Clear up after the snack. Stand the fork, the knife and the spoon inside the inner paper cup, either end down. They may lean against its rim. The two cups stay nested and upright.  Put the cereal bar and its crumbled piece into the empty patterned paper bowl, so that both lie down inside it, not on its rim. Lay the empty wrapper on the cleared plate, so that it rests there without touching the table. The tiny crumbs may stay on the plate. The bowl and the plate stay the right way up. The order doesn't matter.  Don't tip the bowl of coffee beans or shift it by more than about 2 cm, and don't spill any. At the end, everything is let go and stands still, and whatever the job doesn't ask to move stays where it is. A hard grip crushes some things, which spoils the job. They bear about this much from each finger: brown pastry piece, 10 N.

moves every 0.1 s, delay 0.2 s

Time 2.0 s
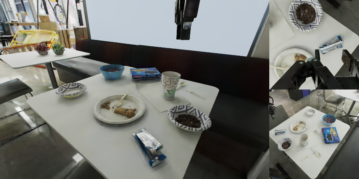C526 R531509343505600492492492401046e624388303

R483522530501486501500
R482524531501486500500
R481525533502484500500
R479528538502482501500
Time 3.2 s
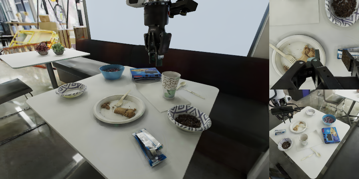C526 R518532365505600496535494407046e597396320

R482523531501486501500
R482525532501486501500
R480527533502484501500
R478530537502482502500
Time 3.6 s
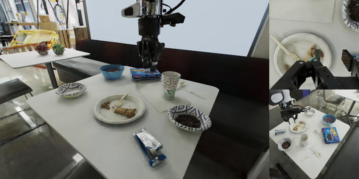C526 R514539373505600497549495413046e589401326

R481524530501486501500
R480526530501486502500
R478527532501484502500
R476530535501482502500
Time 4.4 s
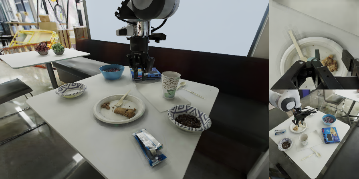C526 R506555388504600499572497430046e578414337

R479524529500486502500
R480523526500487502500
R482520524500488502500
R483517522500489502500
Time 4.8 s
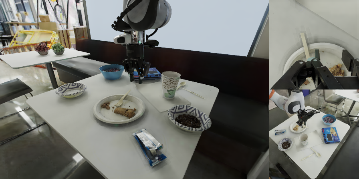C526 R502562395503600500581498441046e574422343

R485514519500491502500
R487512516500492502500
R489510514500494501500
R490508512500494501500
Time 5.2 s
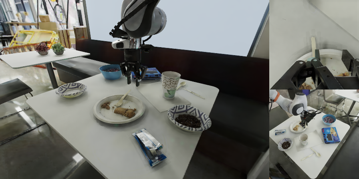C526 R498567400502600500586499449046e572428347

R491507512500495501500
R492506511500495501500
R492506511500495501500
R494504509499495501500
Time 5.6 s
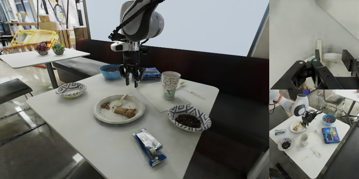C526 R496570402501600500588499453046e571431349

R495503507499497500500
R496501505
R497500504
R497499503
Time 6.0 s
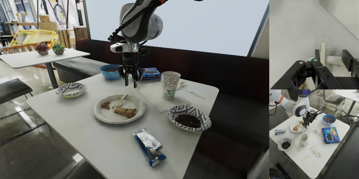C526 R495571404500600500589500455046e571433350

R498499503
R499499503
R499500502
hold
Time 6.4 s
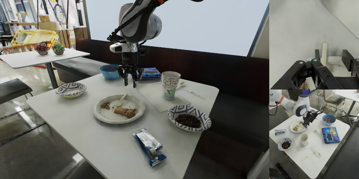C526 R495571404500600500590500456046e571434350

hold
hold
hold
hold
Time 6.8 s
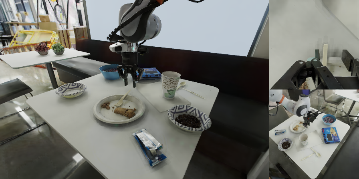C526 R495571405501600499590499456046e571434351

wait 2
R499501501501499500488
R497504502501499500488
R496506503500499500490
R495506503
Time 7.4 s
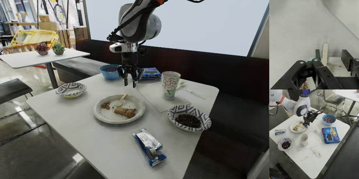C526 R494572405501600500590499457040e571435351

R495508502
R496509502500499501500
R496508501
R496509501500498501500
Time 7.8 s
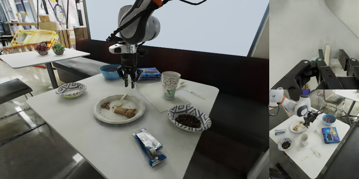C526 R494573406501600500590499457034e570436352

R495509502
R495508502
R496509502
R497510502
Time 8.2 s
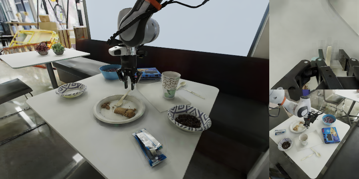C526 R493575405501600499591499459034e569438352

R497508502
R497509502
R496510502
R496509502
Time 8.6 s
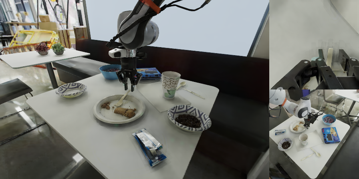C526 R493578405501600499591498459034e569440353

R496509502
R496510503
R496509503
R496508503
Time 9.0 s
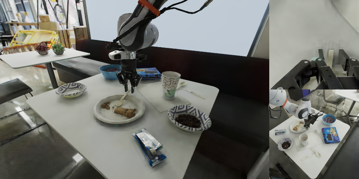C526 R493580405502600498591498459034e568442353

R496508503
R496507503
R496507503
R496508503
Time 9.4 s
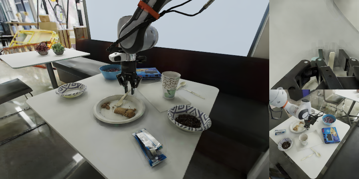C526 R493582405502600498591498459034e568443353

R496508503
R496508503
R496508503
R496508503
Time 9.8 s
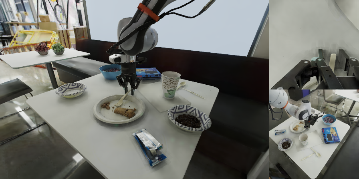C526 R493584405502600498591498459034e568444354

R496509503
R497511502
R497512502
R497514502
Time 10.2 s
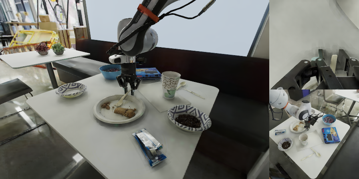C526 R493584406501600498591498459034e568445354

R497516502
R500500500500500500500
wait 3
R500500500500500500466
R500500500500500500466
R500500500500500500468
R501501499500500500477
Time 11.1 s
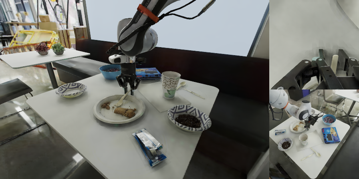C526 R493584406501600498591498459028e568445354

R501501499500500500487
R501501499500500500491
R501501499500500500491
R501501499500500500491
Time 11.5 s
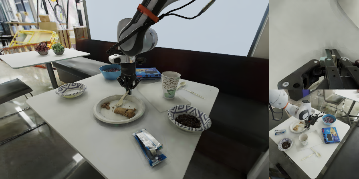C526 R493584406501600498591498459009e568445354

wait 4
R503481500504501498491
R506461500508502496491
R520444500513507493491
R534431499516513491491
R549432495517518490491
R559437492516522490491
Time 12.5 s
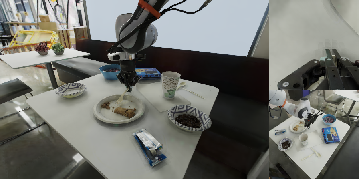C526 R494578407505600505590498457009e568440351

R563444490515523490491
R564448489515524490491
R560449487514524490491
R556450486514524490491
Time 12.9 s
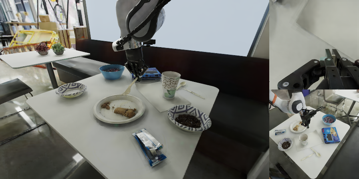C526 R508563407518597519581497441009e569425340

R552450485513524489491
R549450485513524489491
R545451486512524489491
R542453486512524488491
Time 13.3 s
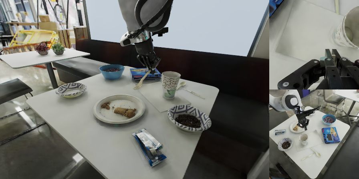C526 R524551404535590525565496424009e572416331

R529464490509517492491
R516476494506511497491
R507485497504506500491
R504489498503504501491
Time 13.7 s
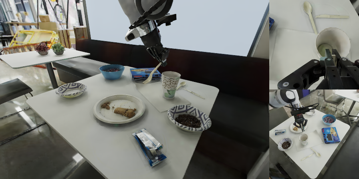C526 R535541401551583524549496413009e574411326

R503489498503503501491
R502489498503502501491
R501490498
R500492498
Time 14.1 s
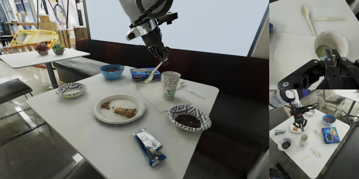C526 R536540401552582524546497411009e575411326

R500496498
hold
hold
R500502501
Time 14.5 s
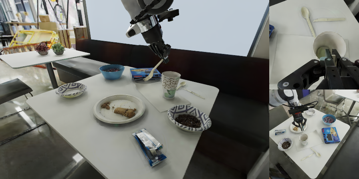C526 R536537400551582525545499411009e576409324

R500501501
R499501502
R499501501
R499501501
R499501501
R499501501
R499501501
R499501501
R499501501
R499501501
R499501501
R499501501
R499501501
R507491499501506496491
R516481496503511492491
R523471494505517488491
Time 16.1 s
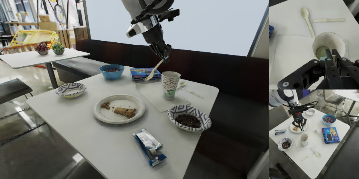C526 R537537400552582525545499411009e576409324

R524464492505520486491
R523463491505521484491
R522465491504522484491
R520471491503523484491
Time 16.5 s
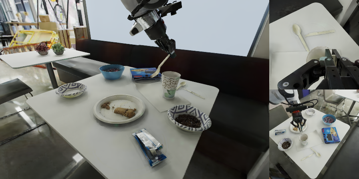C526 R545530399564574520531499405009e576409324

R518477493502524483491
R516484495501524483491
R514490497500524482491
R512499500499523482491
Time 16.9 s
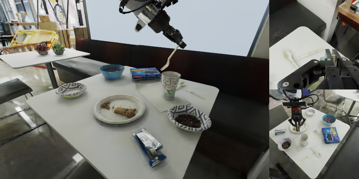C526 R553519397579561507510500400009e573412325

R510506503498523482491
R500523505497518481491
R490537506496514480491
R484538504496510483491
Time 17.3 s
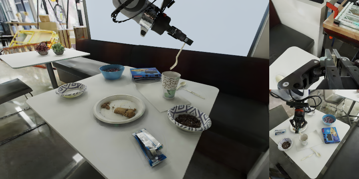C526 R560517397588546490489500401009e566423330

R482546502496506487491
R482549500496504491491
R483551498496504494491
R486538498497504497491
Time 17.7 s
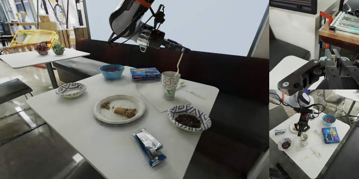C526 R559527399594530483481502402009e557442337

R489540497498504499491
R491542496498505501491
R492533495498505502491
R493522495498505502517
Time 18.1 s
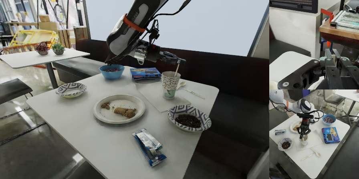C526 R557539400595524483482502402009e555457340

R493512494498504502517
R493505493498504502517
R493503492498505502509
R494503492498505502500
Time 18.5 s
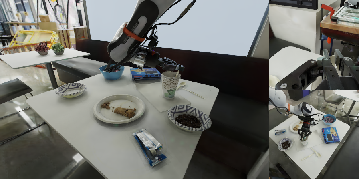C526 R557546401595524483482502402021e555463342

R496504494498504501500
R499504497
R500503498
R500502499
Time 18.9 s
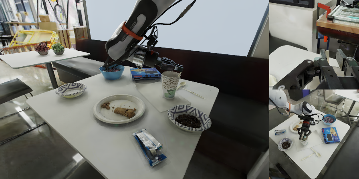C526 R555546399594525479478500402026e555464343

hold
hold
R491485503501501502520
R484471506501503504520
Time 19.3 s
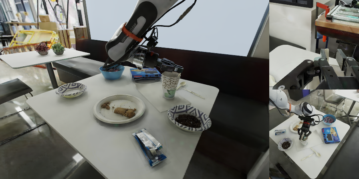C526 R555547399594525478477499403026e556465344

R499468506503508508518
R517470505504512513510
R525477503503512512500
R537483501504514513500
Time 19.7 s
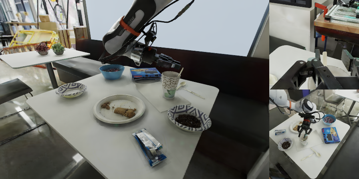C526 R552541400592529475474500403045e557463345

R544489497505516515500
R544501498507517516500
R542509499507518517500
R535518502508518517500
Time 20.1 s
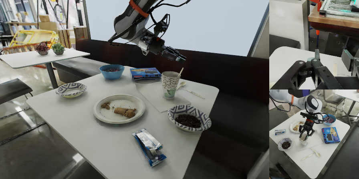C526 R560537404583542464460501408046e562450348

R529526505510518517500
R522533508511518516500
R518537510511517515500
R513527506508513510500
